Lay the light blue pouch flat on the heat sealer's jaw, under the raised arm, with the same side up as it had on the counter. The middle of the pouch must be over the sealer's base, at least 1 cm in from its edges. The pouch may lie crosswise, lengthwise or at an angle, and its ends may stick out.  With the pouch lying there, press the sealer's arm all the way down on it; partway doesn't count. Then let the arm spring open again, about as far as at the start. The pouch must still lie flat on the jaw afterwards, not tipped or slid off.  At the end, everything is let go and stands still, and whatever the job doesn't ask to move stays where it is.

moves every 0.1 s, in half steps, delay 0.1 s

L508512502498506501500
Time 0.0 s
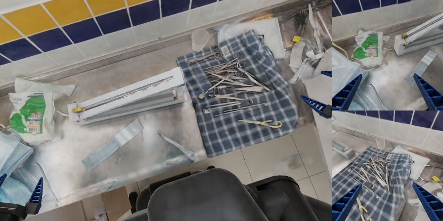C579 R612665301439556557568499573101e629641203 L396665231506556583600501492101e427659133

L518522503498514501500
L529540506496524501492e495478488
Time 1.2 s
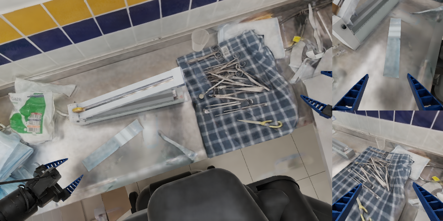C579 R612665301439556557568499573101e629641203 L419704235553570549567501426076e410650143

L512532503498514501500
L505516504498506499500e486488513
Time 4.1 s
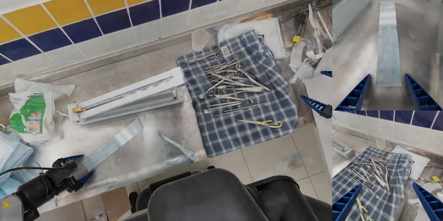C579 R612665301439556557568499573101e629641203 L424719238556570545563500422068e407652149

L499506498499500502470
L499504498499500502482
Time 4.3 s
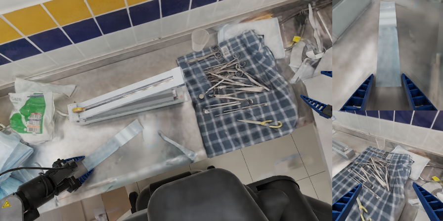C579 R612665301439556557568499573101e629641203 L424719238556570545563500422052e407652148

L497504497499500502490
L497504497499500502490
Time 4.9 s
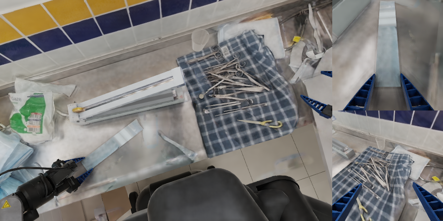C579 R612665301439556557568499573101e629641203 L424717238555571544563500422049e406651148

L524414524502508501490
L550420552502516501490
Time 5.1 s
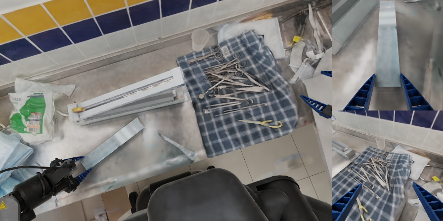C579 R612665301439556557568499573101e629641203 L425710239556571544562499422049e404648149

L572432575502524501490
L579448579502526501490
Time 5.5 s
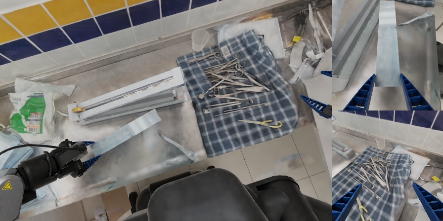C579 R612665301439556557568499573101e629641203 L439698253561571535550499413049e396645165

L535484537502514501490
L519492520500506500490
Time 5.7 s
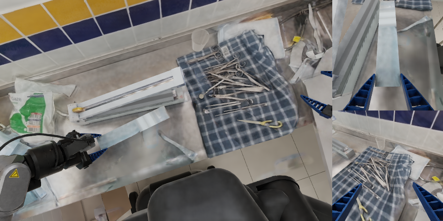C579 R612665301439556557568499573101e629641203 L445696258564571531544500410049e394646173

L506494508
hold
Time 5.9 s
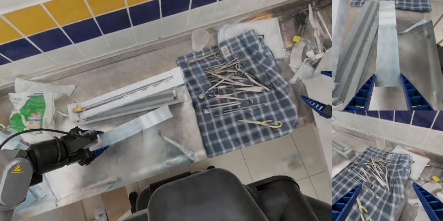C579 R612665301439556557568499573101e629641203 L445696259564571530543500410049e394646175

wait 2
L516498509501492498490
L531498517501484498490
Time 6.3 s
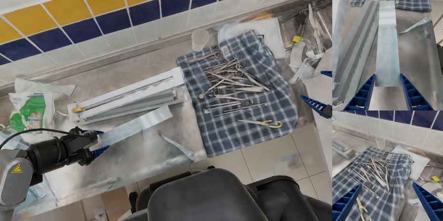C579 R612665301439556557568499573101e629641203 L446695260563571532546500411049e394646175

L553500526500474500490
L569502534500466500490
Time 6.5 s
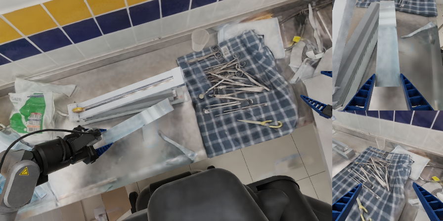C579 R612665301439556557568499573101e629641203 L451696263559571539556499417049e394646175

L583498538502464501490
L590498542502460501490
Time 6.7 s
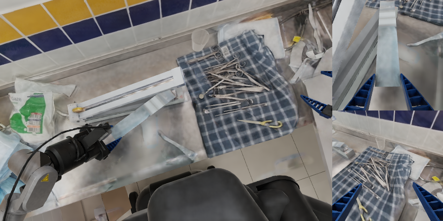C579 R612665301439556557568499573101e629641203 L458696267552572547568499427049e395648178

L590494542504462499490
L586494541504464499490e547594582
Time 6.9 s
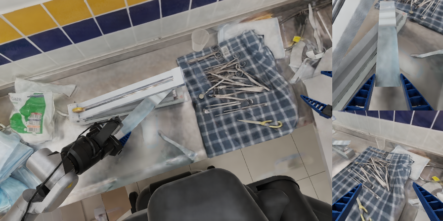C579 R612665301439556557568499573101e629641203 L464696271546572553576499435049e396652182

L561506526504480499490e544574556
L540520513502490499490
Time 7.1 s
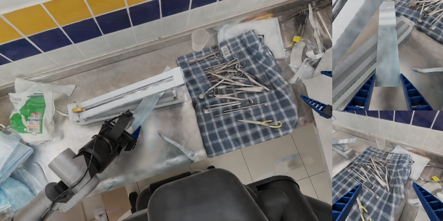C579 R612665301439556557568499573101e629641203 L473697276539570560584500446049e401662190

L516524502
L509516498
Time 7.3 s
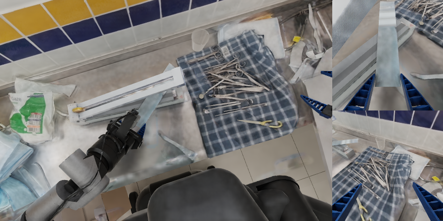C579 R612665301439556557568499573101e629641203 L474699276537570561585500448049e404666191

L500508500
hold
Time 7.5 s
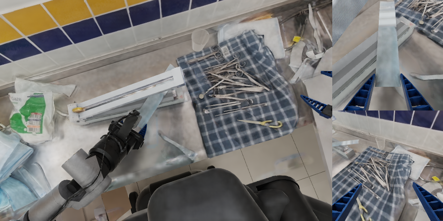C579 R612665301439556557568499573101e629641203 L474700276537571561586500448049e404666191

hold
hold
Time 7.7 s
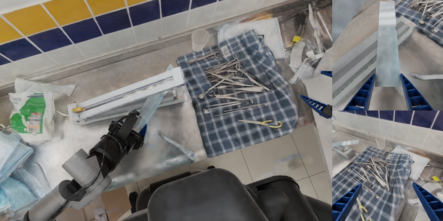C579 R612665301439556557568499573101e629641203 L474700276537571561586500448049e404666191

R481496501499498498494 L500500500500502500520
R460492501499494498494 L500500500500502500520
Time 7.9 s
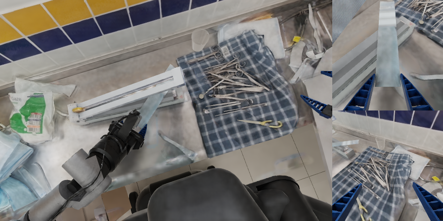C579 R610665301440556557568500573099e629641203 L475700276537570560585500448054e404666191

R431484501497490495484 L498500501500500500513
R412480502498488493486e509454498
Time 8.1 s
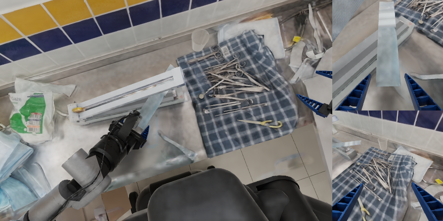C579 R604664301439557554566500575090e629639203 L475700276537570560585500448067e404666191

R393478503498482491477e512444508 L493486496
R384482498493482490483 L488472492
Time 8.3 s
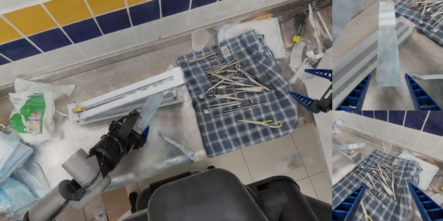C579 R596661302437558552563498578079e630635203 L474700276537570560585500448067e404666191

R377476500494480490475 L469464479500504500500
R377476502496480491482 L451464467502508501500
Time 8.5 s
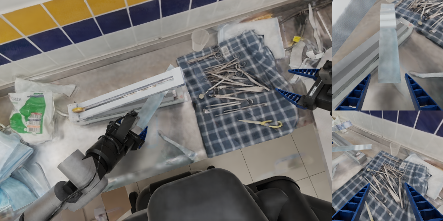C579 R583659302436561547558499581064e631631206 L472697274538571560585499447067e402663189

R377476502496480491475 L430472455501512502500
R375474500494480490482 L420476446499514502500
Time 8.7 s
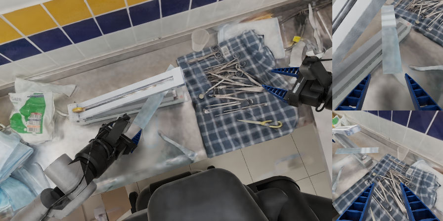C579 R567656303435564540552499586043e632624215 L465692269542570558581500441067e396652180

R377476502496480491476 L424482453498510501500
R377476502499480489483 L434488462498508501500
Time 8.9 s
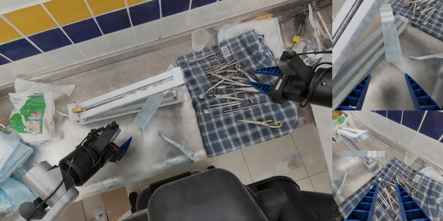C579 R555653303434567535546499589027e632618224 L458690264545570556578500437067e394641170

R375482502496482491482 L452492472
R373486501498482491489 L464494479498502499500
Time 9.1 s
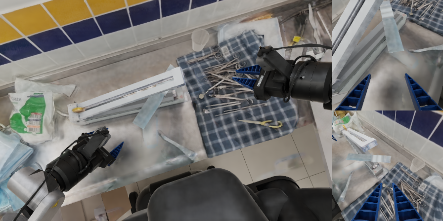C579 R545652303435569531542499591016e630613231 L454689261546570554577500436067e394637166

R375494502498484491493 L484496489
R375500500498484493500 L492500498
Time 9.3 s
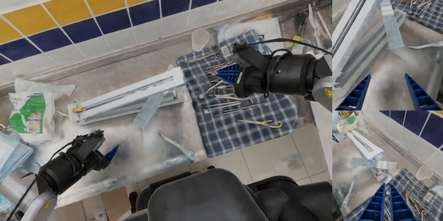C579 R528650304435572526536499593005e623604244 L450688259546571554576500435067e394635163

R391506502498488493496
R408510503497492495500
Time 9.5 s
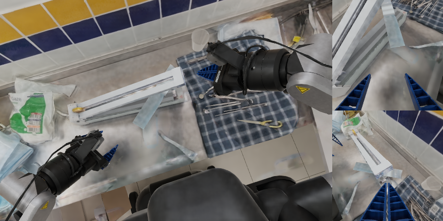C579 R519650304435573523533500594001e618599251 L450688259546571554576500435067e394635162

R435508502499494498500
R456510502499496498500
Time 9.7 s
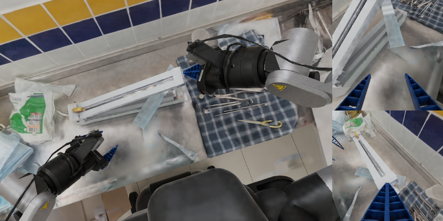C579 R509651304436574520530500595000e611594258 L450688259546571554576500435067e394635162

R479506502
R494504500
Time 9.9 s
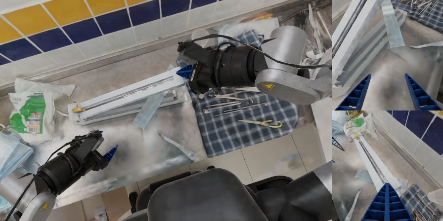C579 R507652304436574520529500596000e609593260 L450688259546571554576500435067e394635162

hold
hold
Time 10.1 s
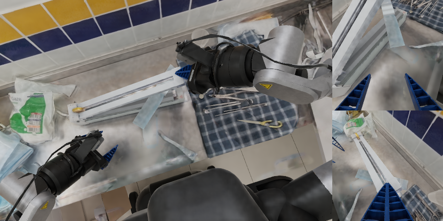C579 R506652304436574520529500596000e608593260 L450688259546571554576500435067e394635162

R502522501
R502540501
R513564499
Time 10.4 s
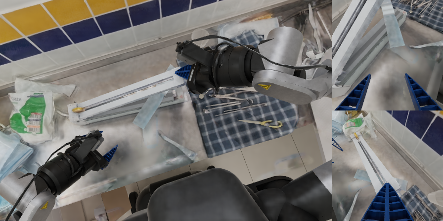C579 R506654305436574520529499596000e609594260 L450688259546571554576500435067e394635162

R518574501
R527594499
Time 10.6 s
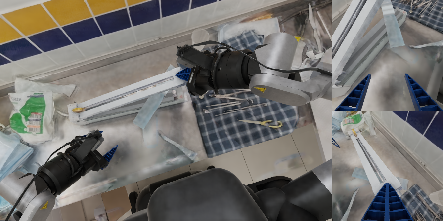C579 R507660305435574520529499596000e609595261 L450688259546571554576500435067e394635162

R531608501
R528616498
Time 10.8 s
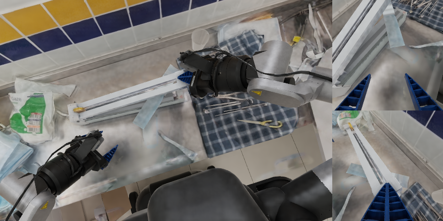C579 R510672307435573521529499596000e609598262 L450688259546571554576500435067e394635162

R520616497
R512594493
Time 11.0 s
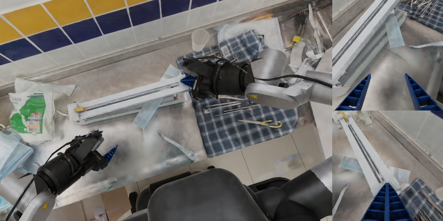C579 R512681307435573521529499596000e609600264 L450688259546571554576500435067e394635162

R512576495
R505548497
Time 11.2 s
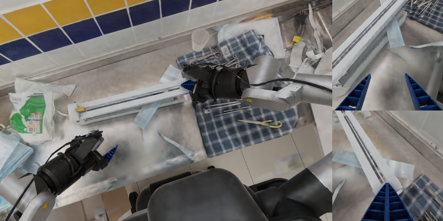C579 R513691307435574520529499596000e607602267 L450688259546571554576500435067e394635162

R505532497
R502520499
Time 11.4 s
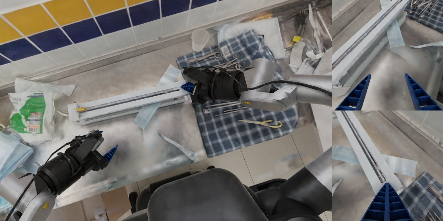C579 R513694306436574520529500596000e605602268 L450688259546571554576500435067e394635162

R504518499
R502512499
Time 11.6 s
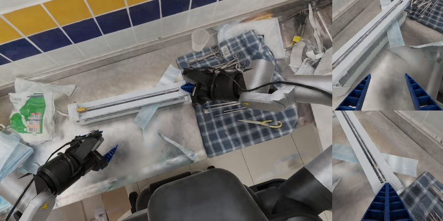C579 R513696306436574520529500596000e605603269 L450688259546571554576500435067e394635162

R502506499
R502504499
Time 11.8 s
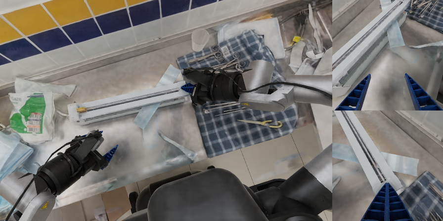C579 R513696306436574520529500596000e605603269 L450688259546571554576500435067e394635162

R502504499
R502504499
R502504499
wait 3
R502504499
R502508499
R502508499
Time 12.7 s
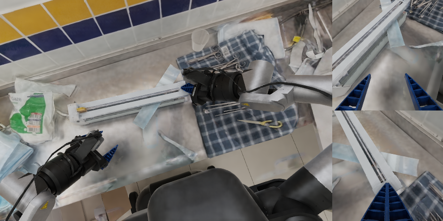C579 R513696306435574520529500596000e605603269 L450688259546571554576500435067e394635162

R502506499
R503506497
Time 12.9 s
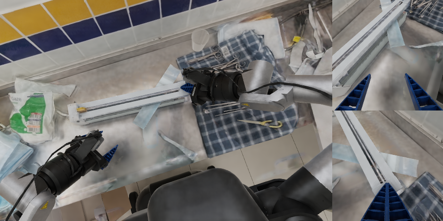C579 R513696307435573520529499596000e604603269 L450688259546571554576500435067e394635162

R503506497
R505506497
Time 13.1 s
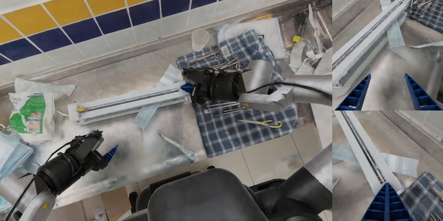C579 R513696307435573520529500596000e604603269 L450688259546571554576500435067e394635162

R505506497
R503506497
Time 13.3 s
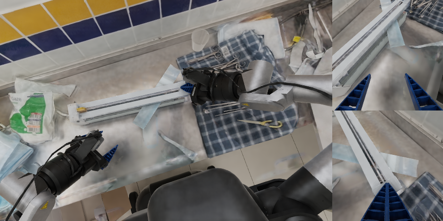C579 R513696307435573520529499596000e604603269 L450688259546571554576500435067e394635162

R503506497
R505506497
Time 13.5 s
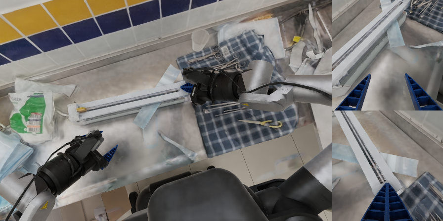C579 R513696307435573520529500596000e604603269 L450688259546571554576500435067e394635162

R505506497
R505506497
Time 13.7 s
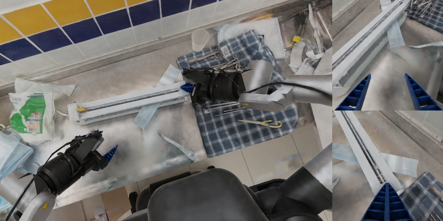C579 R513696307435573520529499596000e604603269 L450688259546571554576500435067e394635162

R505506497
R505506497
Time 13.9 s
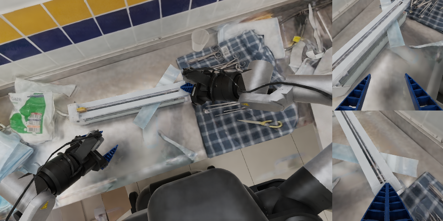C579 R513696307435573520529500596000e605603269 L450688259546571554576500435067e394635162

R503486497
R501464496
R494426498
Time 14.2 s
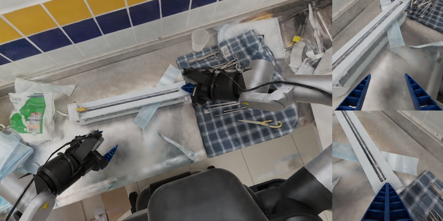C579 R514695306437575519529500596000e605602268 L450688259546571554576500435067e394635162

R487396502
R476378504505498504500
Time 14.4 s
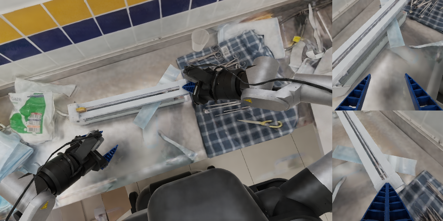C579 R514685305437576518530501595000e608600265 L450688259546571554576500435067e394635162

R471370500505498504500
R461368497505498504500
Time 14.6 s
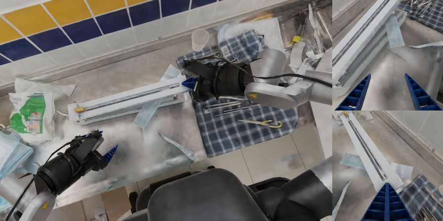C579 R511673305437576518529501596000e609598262 L450688259546571554576500435067e394635162

R457370498
R497394497505500504540
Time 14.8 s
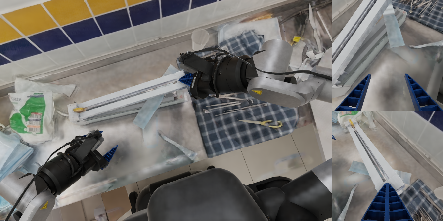C579 R508661304437576518529501596000e609595260 L450688259546571554576500435067e394635162

R538420492505500504540
R569446493501500502540
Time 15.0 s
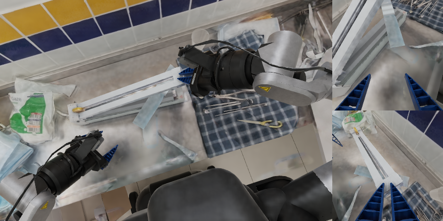C579 R512654303437575519529500596031e612595257 L450688259546571554576500435067e394635162

R577458491503500503539
R563470497503502503526
